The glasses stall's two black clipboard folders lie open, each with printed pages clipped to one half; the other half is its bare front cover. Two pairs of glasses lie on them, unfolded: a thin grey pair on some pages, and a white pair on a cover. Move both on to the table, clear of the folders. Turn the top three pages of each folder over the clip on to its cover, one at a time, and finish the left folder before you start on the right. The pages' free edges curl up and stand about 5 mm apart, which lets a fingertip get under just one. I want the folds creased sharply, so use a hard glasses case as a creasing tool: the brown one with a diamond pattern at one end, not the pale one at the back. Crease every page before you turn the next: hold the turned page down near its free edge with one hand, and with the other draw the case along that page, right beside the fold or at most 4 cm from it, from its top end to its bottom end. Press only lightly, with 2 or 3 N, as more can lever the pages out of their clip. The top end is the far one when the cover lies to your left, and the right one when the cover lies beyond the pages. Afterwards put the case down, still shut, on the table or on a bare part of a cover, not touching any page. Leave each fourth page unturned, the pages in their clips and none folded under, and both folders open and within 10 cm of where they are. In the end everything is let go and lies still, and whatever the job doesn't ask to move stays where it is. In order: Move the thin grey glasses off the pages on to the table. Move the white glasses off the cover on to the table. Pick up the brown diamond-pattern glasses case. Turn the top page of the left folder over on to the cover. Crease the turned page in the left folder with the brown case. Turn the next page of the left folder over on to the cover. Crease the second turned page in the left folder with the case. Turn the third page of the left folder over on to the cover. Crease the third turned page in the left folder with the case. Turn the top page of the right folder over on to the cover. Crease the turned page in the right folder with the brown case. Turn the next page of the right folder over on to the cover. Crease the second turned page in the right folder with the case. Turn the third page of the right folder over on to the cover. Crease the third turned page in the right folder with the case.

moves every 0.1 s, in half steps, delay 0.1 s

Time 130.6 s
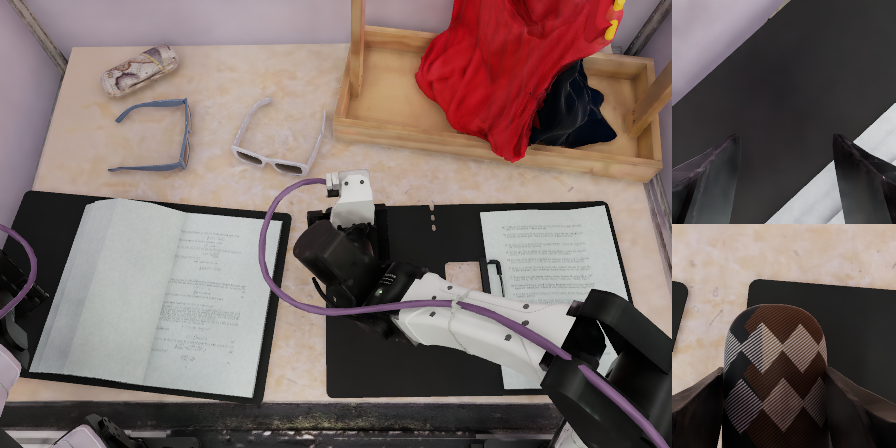C566 R495690332493555583600501508059 L361697314448560561576499565059

R532550506502516494490
R530544508504514494490 L502504498
R530536510506514496490 L502504498
R532538508506514494490 L502502498
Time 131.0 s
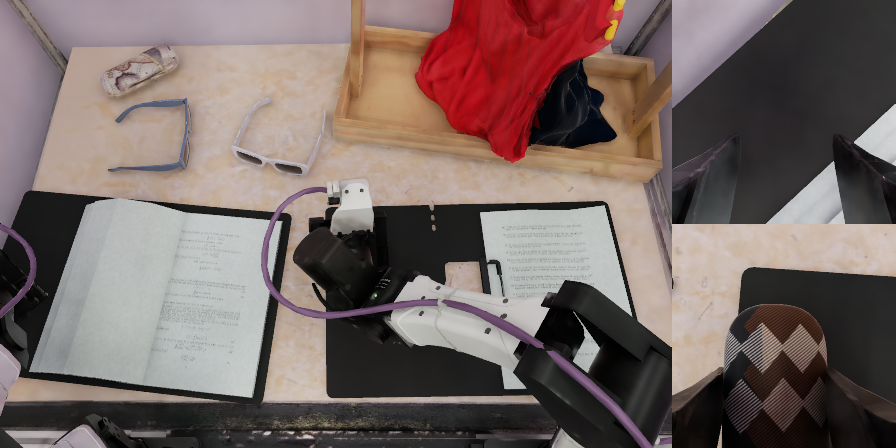C566 R495696332494556583600501506059 L361697314448560561576499565059

R532538506504514494490
R532536506504514494490 L502504498
R532534506504514494490 L500504498
R532534506504514494490 L500502498
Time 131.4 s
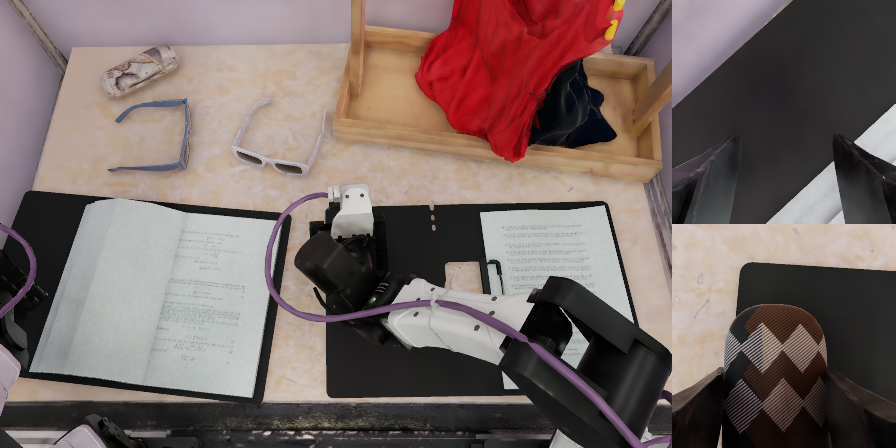C566 R495699332494556583600501506059 L361697314448560561576499565059

R534534506504514494490 L500502498
R534528504502514492490
R534522504502514492490
R534518506504514492490
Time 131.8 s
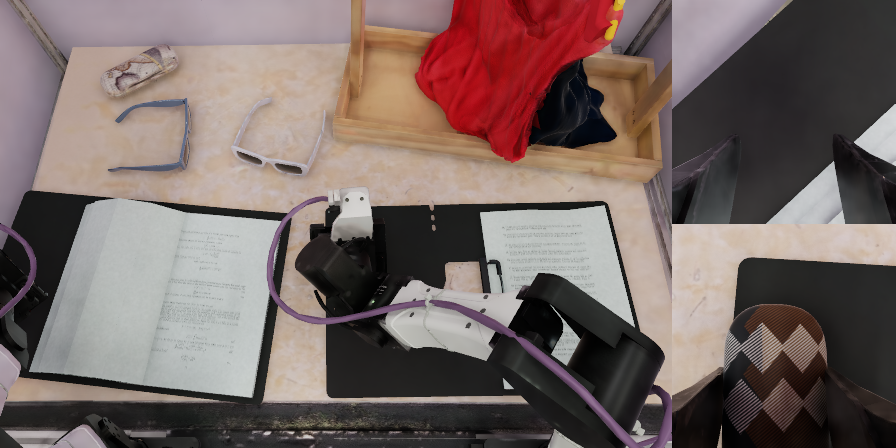C566 R495702332494556583600502506059 L361697314448560561576500565059

R534516506504512492490
R534516506504512494490
R532516504502512494490
R522510501502508494490
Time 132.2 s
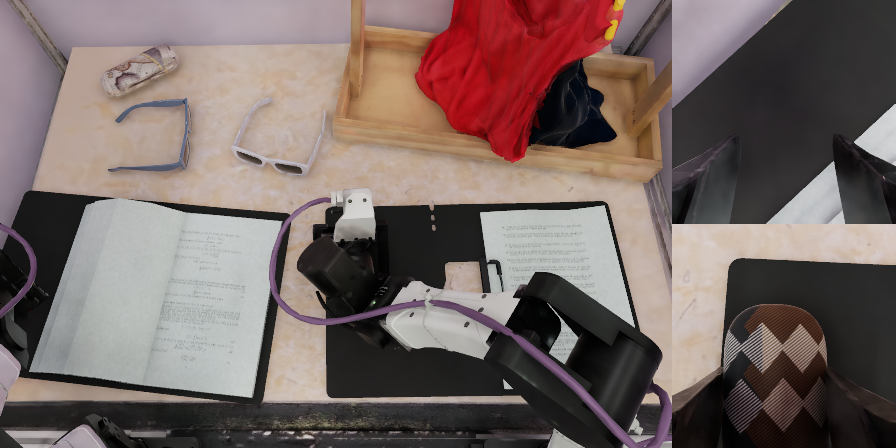C566 R497703333497555584600500503059 L361697314448560561576500564059

R510504501
hold
hold
hold
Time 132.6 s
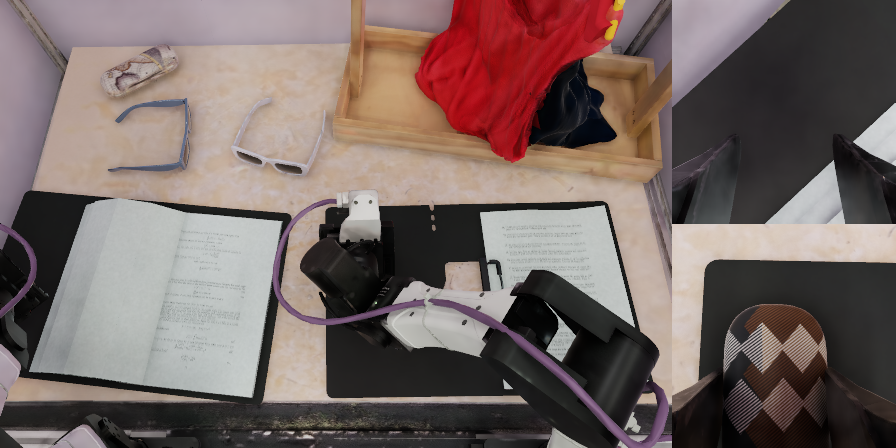C566 R500704333501554584600498500059 L361697314449560561576500564059

hold
hold
L498518500500498498465
L496536500498498498465
L494552500498498498475
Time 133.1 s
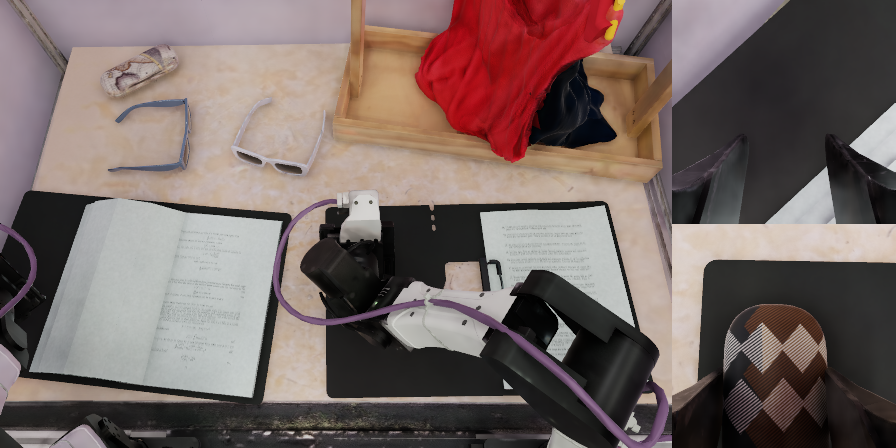C566 R500704333501554584600498500059 L361697314449560561576500564038

L496562500
L500556496
L504548492
L506534492
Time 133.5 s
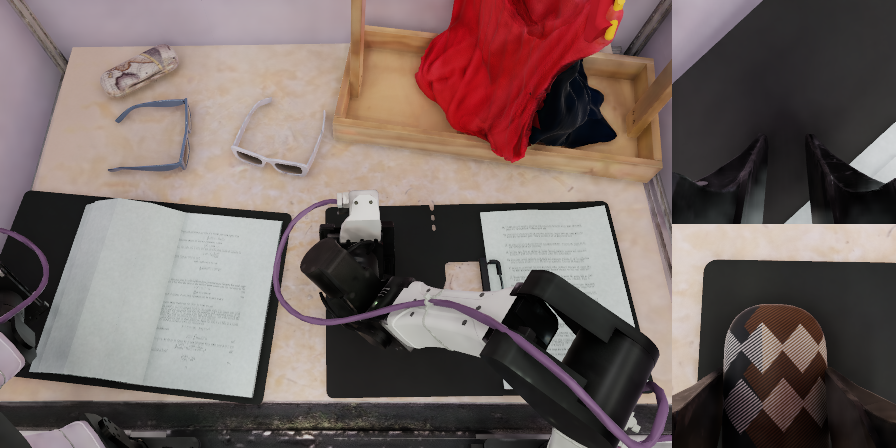C566 R500704333501554584600498500059 L361706314450563559576500565025

L508526492504498502500
L523526489
L533526486
L539526482
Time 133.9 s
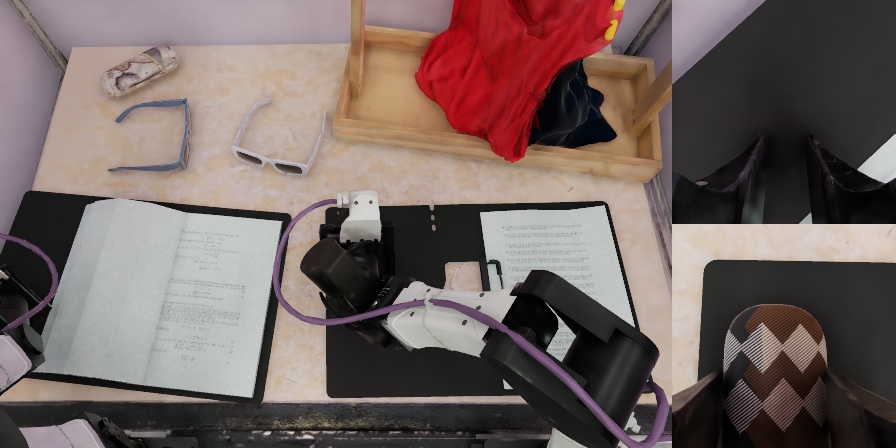C566 R500704333501554584600498500059 L361707315448559561577500564025

L541528480496496494500
L539528476496496492500
L537528474496494492500
L535528474494494492500
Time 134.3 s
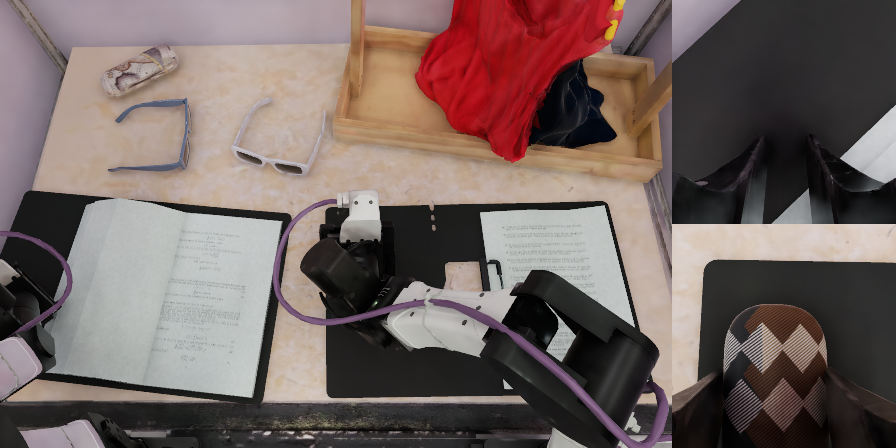C566 R500704333501554584600498500059 L364707316448558563577501563025

L537528474494494492500
L531528474494494492500
L526528471495494490500
L520528471492494492500
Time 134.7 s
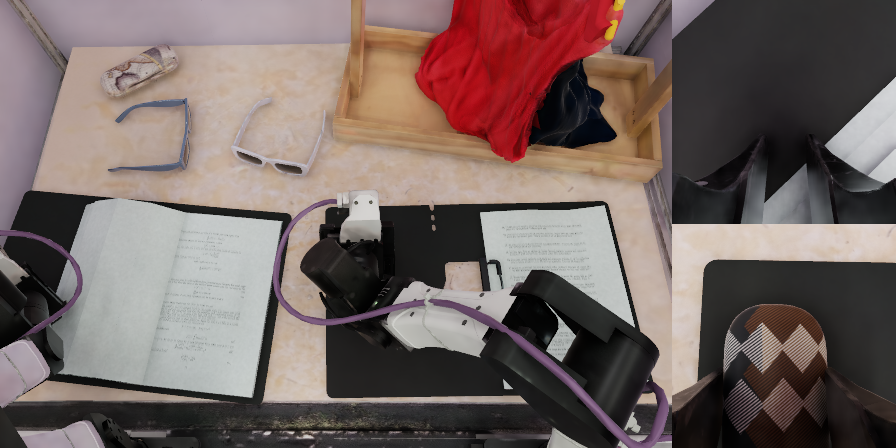C566 R500704333501554584600498500059 L367707316448558563577501563025

L517528473492494492500
L515528473492494492500
L515528473492494492500
L515528475492496492500
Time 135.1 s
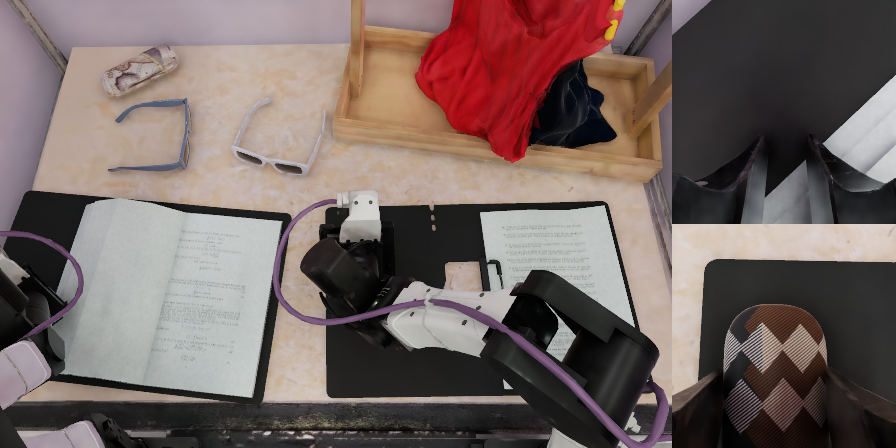C566 R500704333501554584600498500059 L367707315447558563577500564025

L513526477492498492500
L513526479490498493500
L513526481490500493500
L513526483490500493500
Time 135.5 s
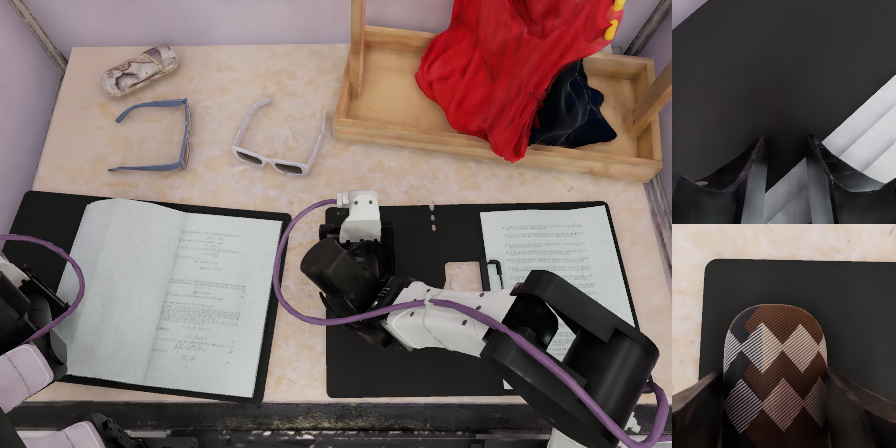C566 R500704333501554584600498500059 L368707315447557563576499565025

L511526483490500493500
L511526483488500493500
L511526483488500493500
R500500500500500500529 L507486484488500493500
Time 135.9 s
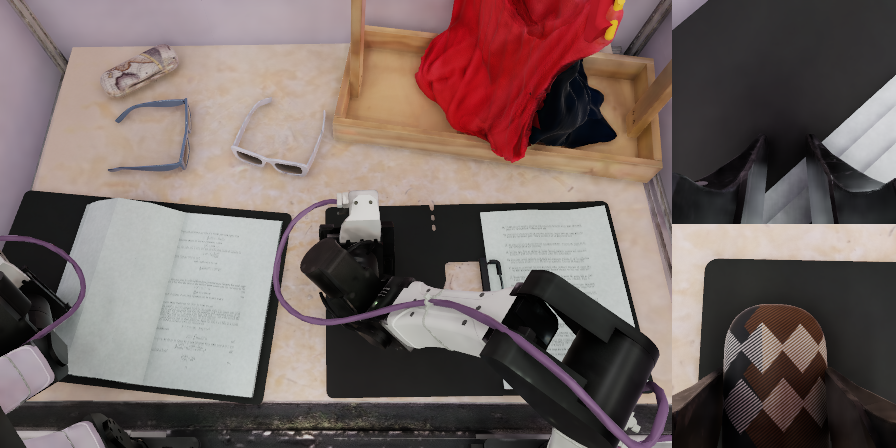C566 R500704333501554584600498500059 L368707315446556563576499566025

R500502500500500500529 L505448488488500493500
R500494500500500500527 L500410494490502493500
R500486500 L489376511
R500448500 L478350529506502502500
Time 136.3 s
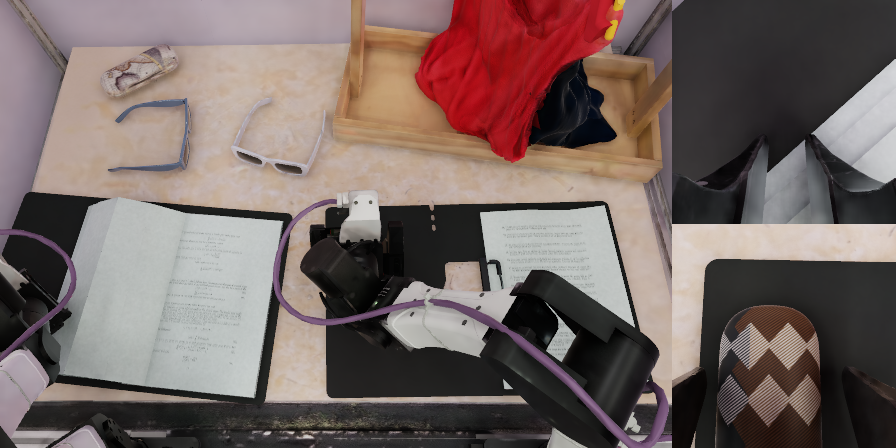C566 R500704333501554584600498500087 L370703310449564557575500566025

R500410500 L474340533510502507500
R510378503500502504500 L510364531510516507500
R518356507504502508500 L545386528510530507500
R566400501503502510500 L583420530510544507500
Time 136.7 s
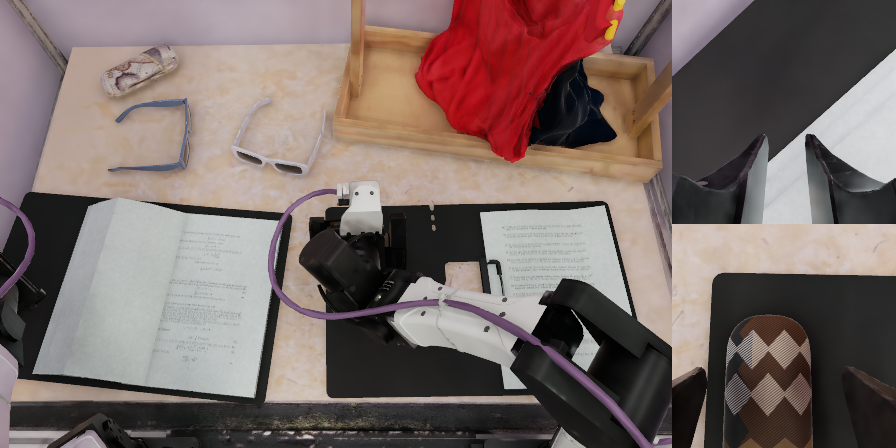C566 R500694333500553585600499500087 L370687312451566556576501565025

R610456498499502510500 L604436538512556507500
R645502494499500510500 L608444544516558507500
R646518496499498514500 L608450544518558507500
R626504501507494520500 L610458542518556507500
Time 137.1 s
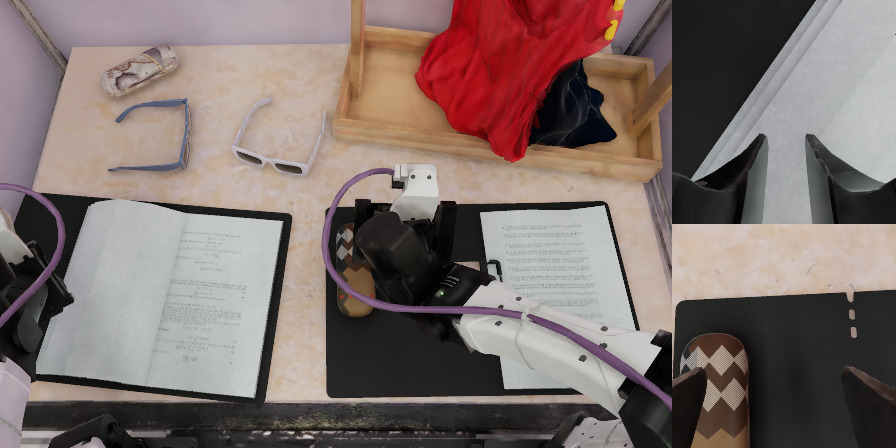C566 R518686333501553585600505495087 L387684313467569565589500545025

R612488510513490527500 L614466538516556505500
R606482512517488527500 L614466538516556503500
R606484512517488527500 L614464540518554503500
R604488509515486525500 L614462542520554501500
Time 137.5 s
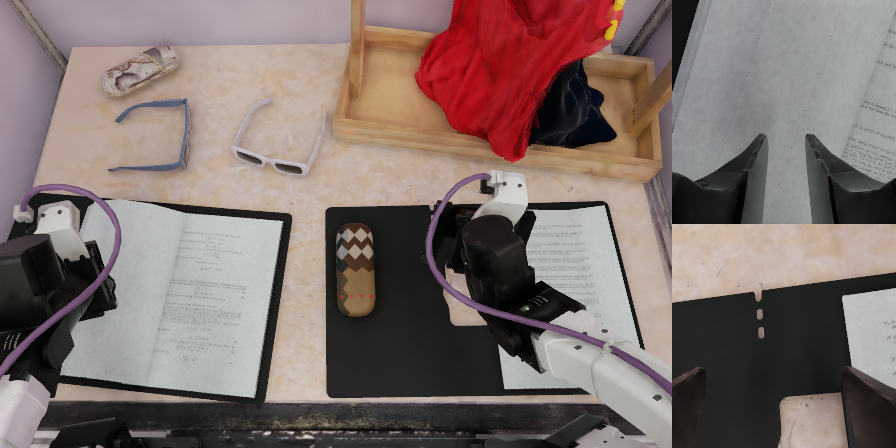C566 R543689332500552586598516490087 L406685314487571570598501517025

R602490509515482525500 L618462544520554499500
R600490509517480525500 L618462544520552497500
R598488507517478525500 L622460548520552497500
R594488507519476523500 L619452554524550493500
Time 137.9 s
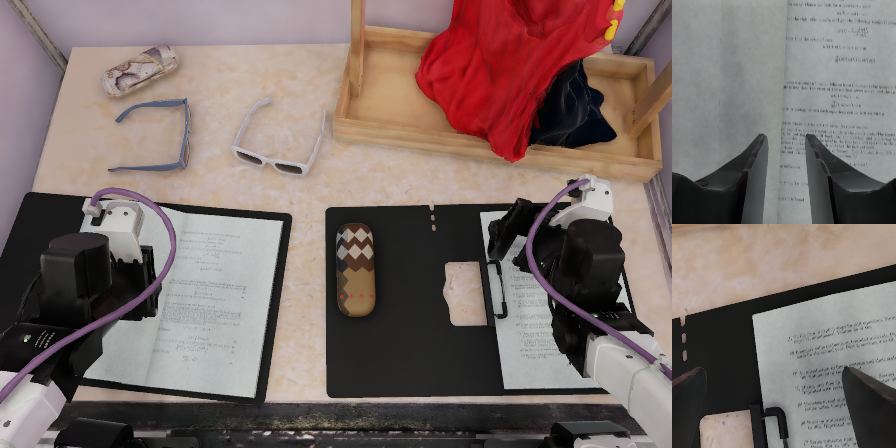C566 R567690333499548588595528485087 L423687313507574567599501489025

R594492509519474523500 L617440562529548489500
R594494509519474521500 L593428567535536488500
R597484515521474521500 L576416572537528486500
R595466525525476515500 L554412571539518484500
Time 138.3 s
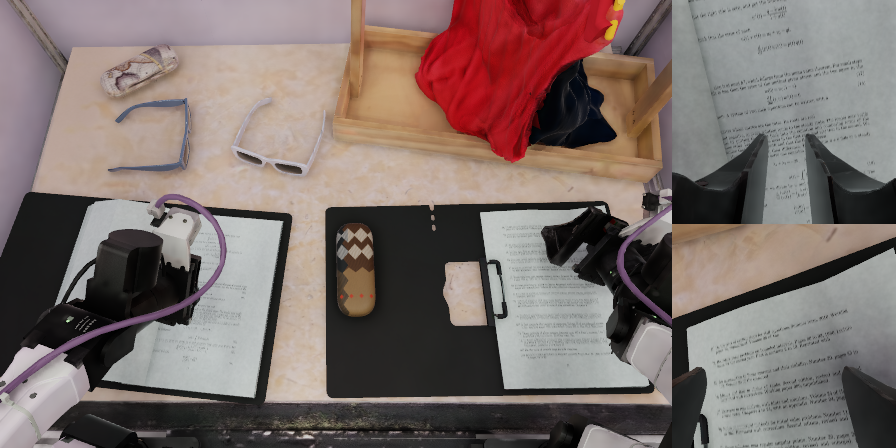C566 R587695331494547588589542484087 L436692312519578560595500469025

R593460527527476511500 L542416568537512486500
R561466521524476507500 L537420564535510486500
R535472514518478505500 L535420562535508486500
R505476512514480503500 L533422562535508486500
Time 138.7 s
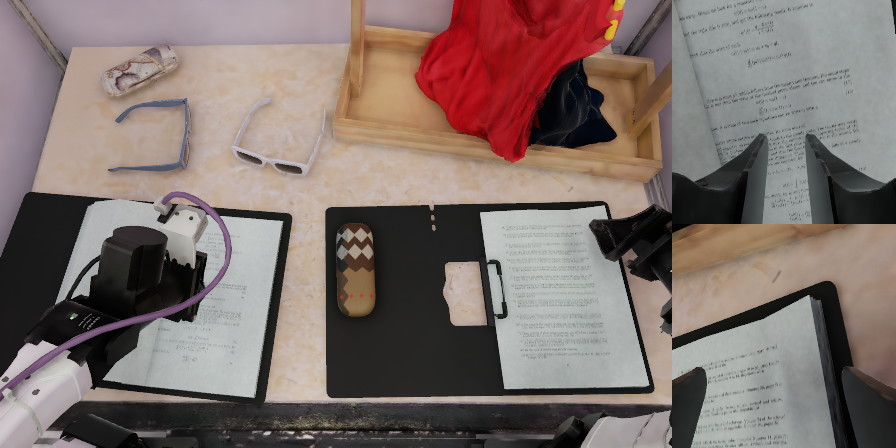C566 R604694333489539591586550489087 L438691313521577560594500467025

R495476510512484501500 L533422562535508486500
R493482510508488500500 L531426558533508488500
R498486508508490500500 L524442545527506489500
R500486508506492498500 L514464529518504493500
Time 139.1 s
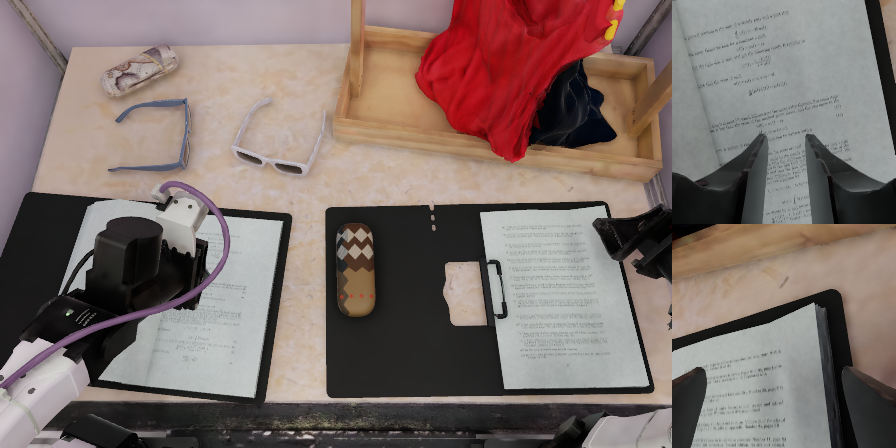C566 R604692334485537592585552494087 L441685318525570566593500464025

R500486508506492498500 L507482514510502497500
R502488508506494498500 L502492506
R502490504504496498500 L500496502
R502496502
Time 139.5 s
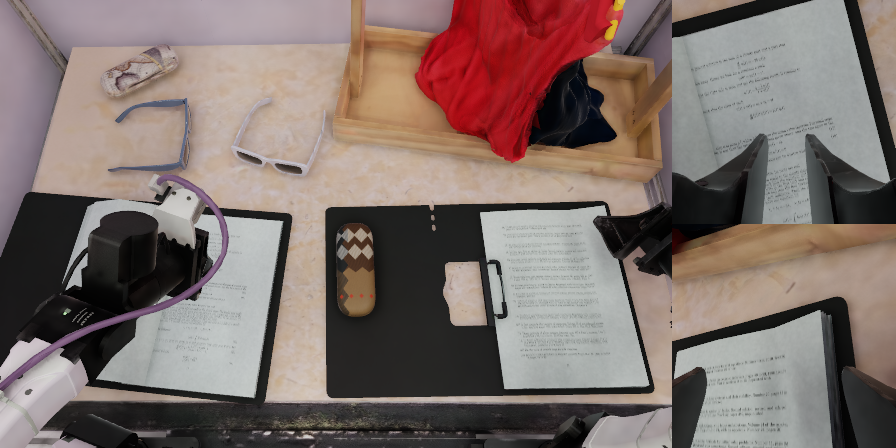C566 R603691334482534592586551497087 L442682321528566570593500463025

hold
hold
L498504498
hold
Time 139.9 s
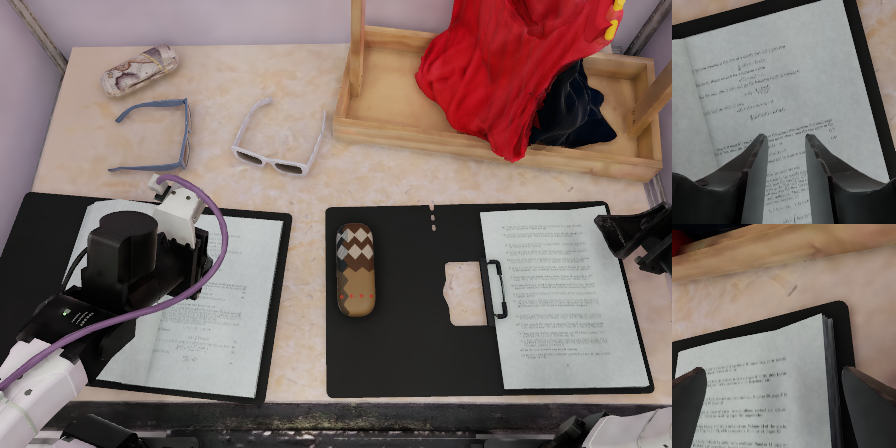C566 R604690335481534592586551499087 L442681321528565570593500463025

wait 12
R506512498500500502460
R514522499500500502460
R520530499500500502460
R520530501502498500469
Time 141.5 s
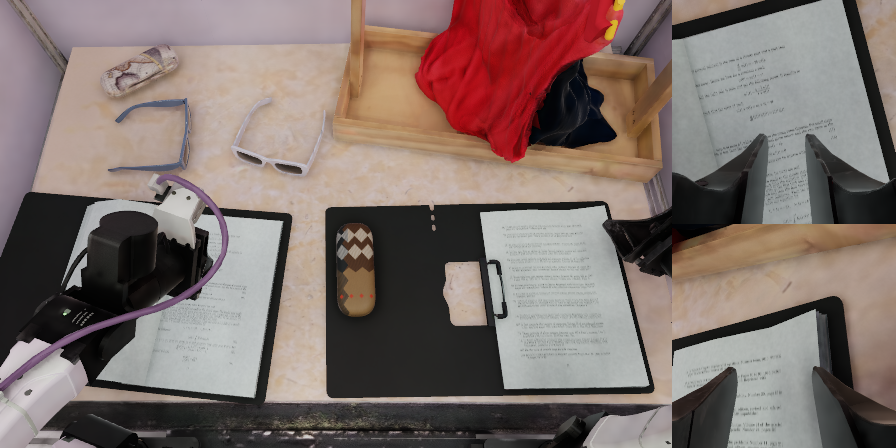C566 R605693334482535592585552497046 L442681321528565570593500463025

R518524503504496496474
R518520505506494494487
R518518505506494494500
R516514505508494496500
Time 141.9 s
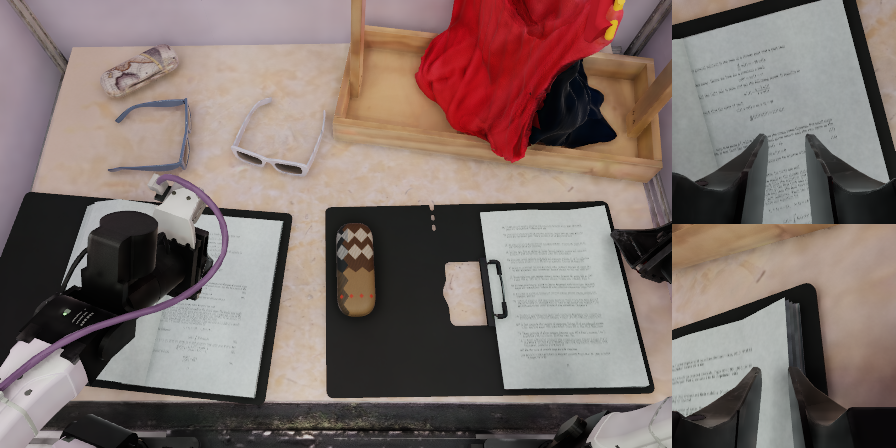C566 R608699334483537591584553495018 L442682321528565570593500463025

R512510505508494496500
R506502504508494496500
R504500504506494496500
R504502504506494496500
